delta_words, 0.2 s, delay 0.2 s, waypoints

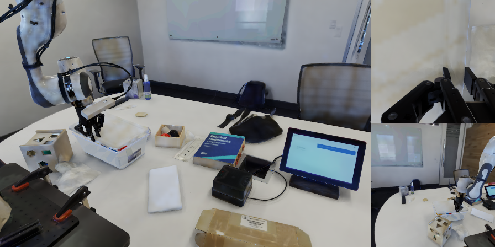R -405 496 868, 5 99 9, -55 11 -83, 25. Camera 642, -1 45 89, 100 3 0

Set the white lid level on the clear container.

R down 12 tipaway 1 tipright 1 close 25
